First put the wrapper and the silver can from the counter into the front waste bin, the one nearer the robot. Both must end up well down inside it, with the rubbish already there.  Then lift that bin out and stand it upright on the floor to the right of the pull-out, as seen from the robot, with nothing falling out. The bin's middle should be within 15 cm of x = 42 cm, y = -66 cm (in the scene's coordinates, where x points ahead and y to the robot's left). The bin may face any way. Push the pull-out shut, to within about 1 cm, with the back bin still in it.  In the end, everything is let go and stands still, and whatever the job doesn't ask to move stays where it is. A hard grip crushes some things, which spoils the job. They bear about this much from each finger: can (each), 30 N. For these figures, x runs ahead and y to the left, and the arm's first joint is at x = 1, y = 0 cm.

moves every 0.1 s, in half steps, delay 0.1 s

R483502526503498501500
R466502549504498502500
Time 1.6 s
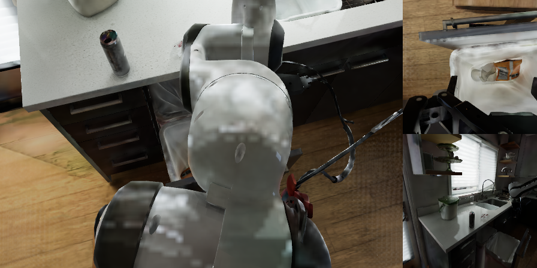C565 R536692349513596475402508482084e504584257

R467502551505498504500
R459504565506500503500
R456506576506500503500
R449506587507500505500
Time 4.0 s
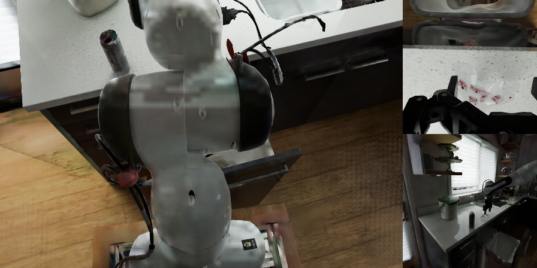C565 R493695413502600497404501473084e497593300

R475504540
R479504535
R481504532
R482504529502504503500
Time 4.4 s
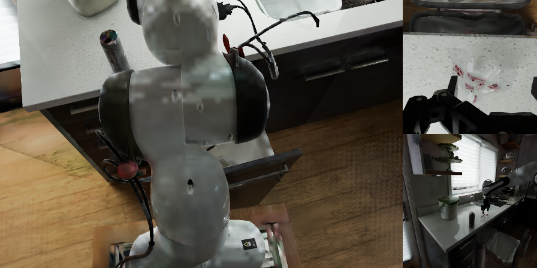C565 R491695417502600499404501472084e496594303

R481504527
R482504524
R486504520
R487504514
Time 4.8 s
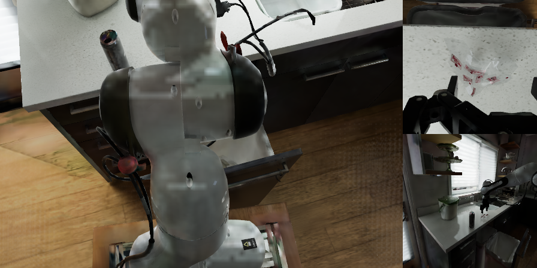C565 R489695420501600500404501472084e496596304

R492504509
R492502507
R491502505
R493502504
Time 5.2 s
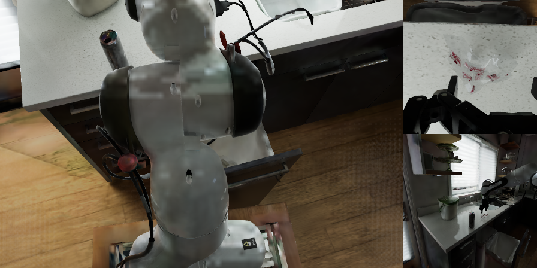C565 R489695420501600500404501472084e495596305

R493502504
R497502502
hold
hold
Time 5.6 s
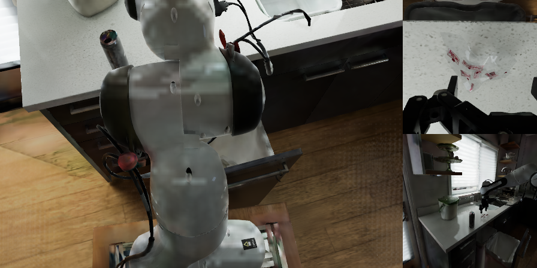C565 R488695421500600500403500474084e495596306

hold
hold
R500498496
R500500496
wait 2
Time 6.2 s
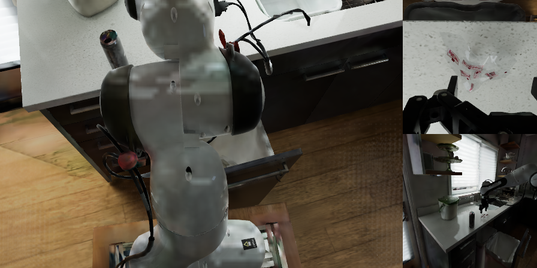C565 R488695421500600499403500474084e495597306

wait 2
R506502499502486499500
R511504498502472499500
R515508498502456499500
R521512497502446499500
R529514497502442499500
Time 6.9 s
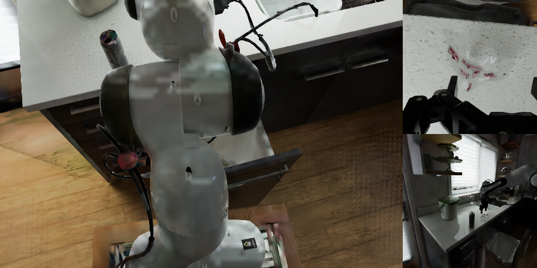C565 R488696421500600499408500460084e496597306

R530518496502440499500
R533520497503438501500
R530522496503438501500
R530524499504438500500
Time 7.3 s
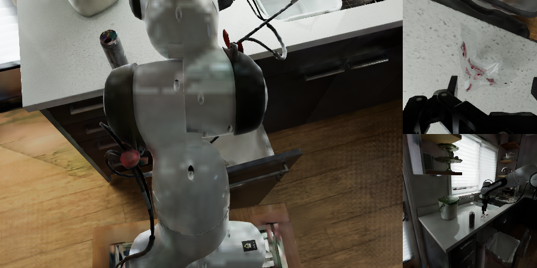C565 R491697420499600498423498437084e497597307

R528526500504438500500
R524548502506444499500
R524570502506450499500
R520584502506464499500
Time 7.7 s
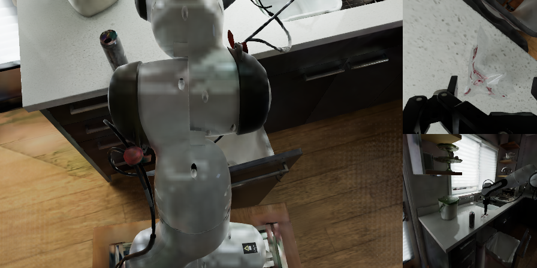C565 R494701420499600498441497419084e498598308

R516590504505476497500
R515566505505486497460
R512538505507490496460
R512516505508490498460
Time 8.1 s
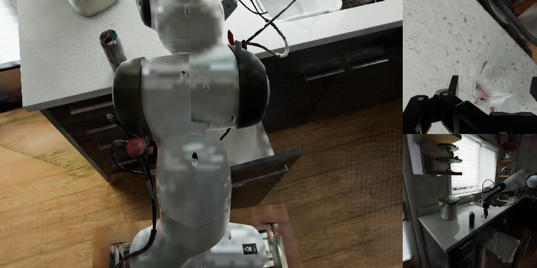C565 R494712420499600497447497415072e498600311

R512502505508492498460
R513500502508492498460
R513500502508492498460
R511500498505494497460
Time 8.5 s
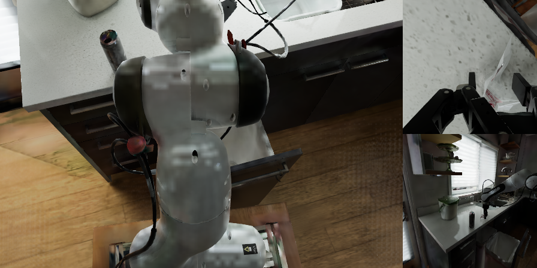C565 R495712421499600499448499414038e498600311

R510502494503496498462
R507504492502498499464
R503504494500498500465
R501506495497500499465
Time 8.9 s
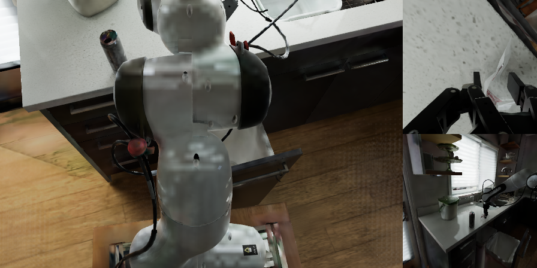C565 R496712421500600501450501413035e499599310

R501506497
R499506498
R499504498
R499504498
R501464495
R503424489
R510386464
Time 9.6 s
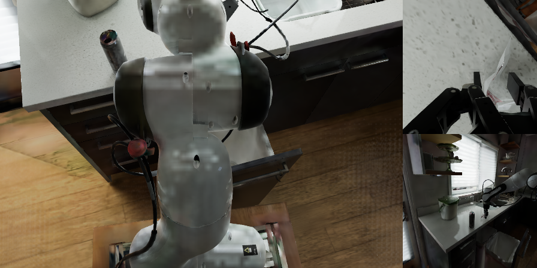C565 R496711420500600500450500413033e499598308

R515354445498500501467
R512378454500500500468
R509416463501500502468
R501458474498500501468
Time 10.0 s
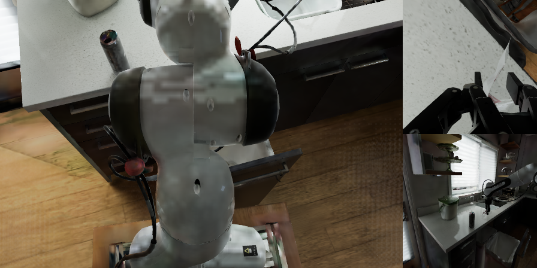C565 R498694415501600501450501413032e499594301

R498486485
R496494493
R497490499
R497488502
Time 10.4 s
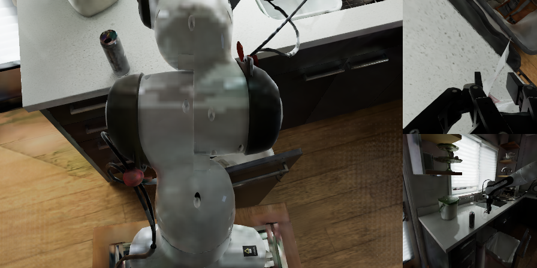C565 R498694413501600500450500413032e499592298

R498486504
R497488506
R497490506
R496494505
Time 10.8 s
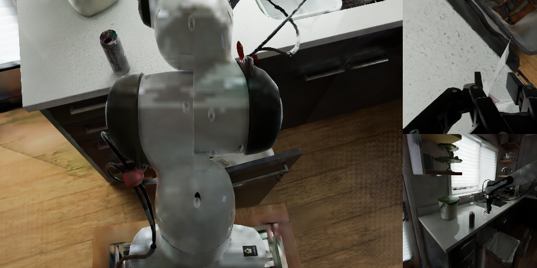C565 R498693413501600500450500413032e499592298

R497498502
hold
R496502500
R496502500
R498502501
hold
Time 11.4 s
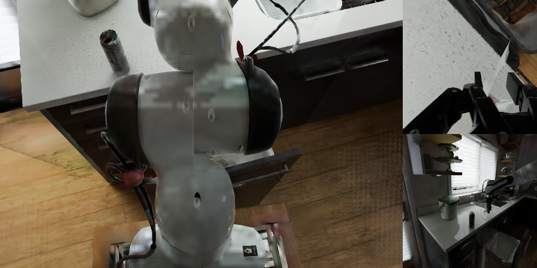C565 R498692413500600500450500413032e499592298

hold
hold
hold
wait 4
R507508473500510500490
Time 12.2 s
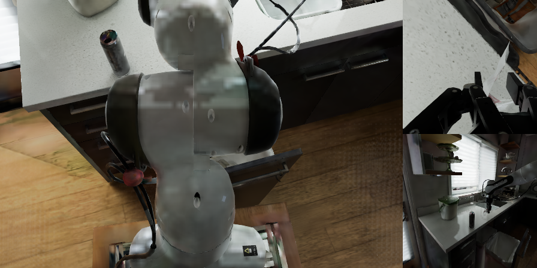C565 R498692413500600500450500413032e499592298

R514512444500520500490
R519514429499526498490
R520512410501532497490
R522508402502536496490
R522508395505538497490
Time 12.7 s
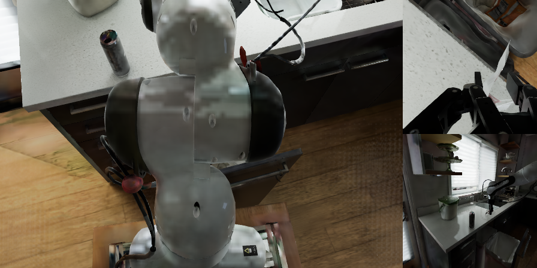C565 R501696404500600495440496420032e500590293

R517504417507530496490
R518510416509530495490
R519518413508532493490
R526526404506536494490
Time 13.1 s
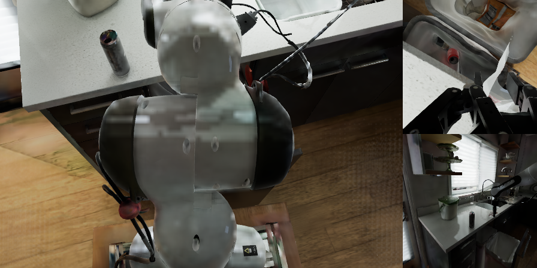C565 R504697392500600495430496429032e500587285

R523520424506528494490
R526528425508528493490
R526536425508530493490
R528546417507534492490
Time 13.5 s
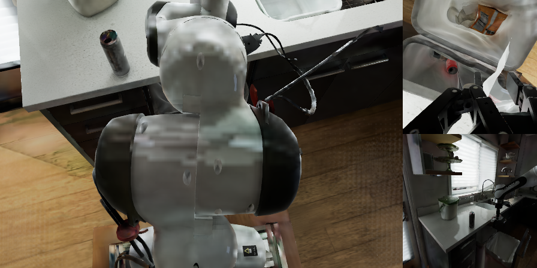C565 R506702382499600494421495439032e501585278

R525536435507526492490
R525542439507526492490
R524552445508526491490
R526566441507528492490
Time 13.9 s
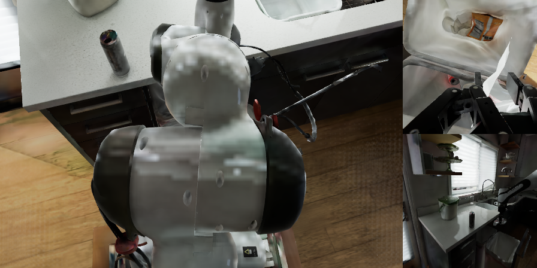C565 R508709373499600493414495449032e501585275

R521552453507522492490
R519558461507518492490
R518566471507518492490
R519582473507518492490
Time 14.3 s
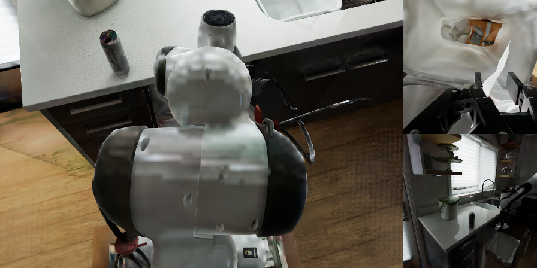C565 R509719367499600493410496457032e501585276

R519568480505516493490
R515574487505514493490
R515580494506512494490
R513590495506512494490
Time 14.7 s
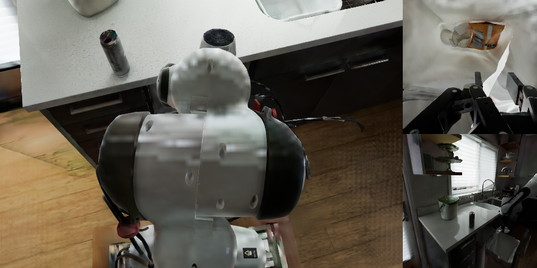C565 R510729364500600493407497463032e502586281

R511574496504510495490
R510578497504510495490
R508582498504512495490
R506590499505512497490
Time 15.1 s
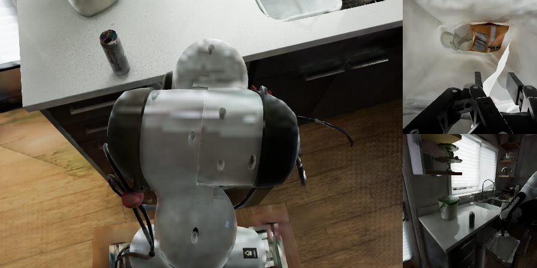C565 R511741363501600493406498466032e502589291

R505572497505510497490
R503578498505510497490
R503580501506510499490
R502590503506512499490
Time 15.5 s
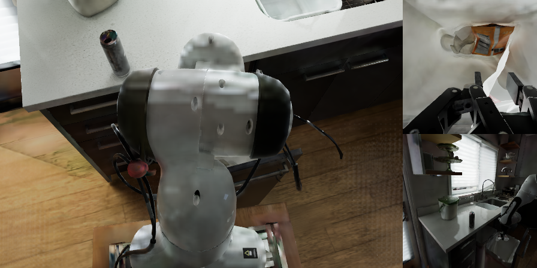C565 R512753362501600493405499468032e503594301

R500572504504510500490
R500578507504508500490
R497582511504508500490
R496592514504508500490
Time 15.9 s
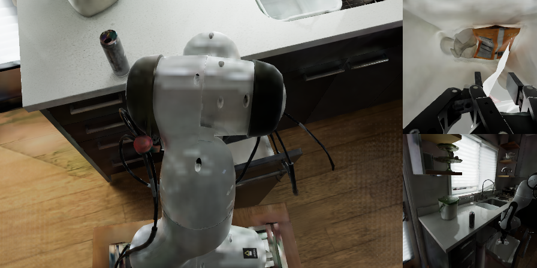C565 R513764361502600493405500470032e503600311

R494574513505508501490
R492580514505506501490
R489584513505506501490
R489592513505506501490
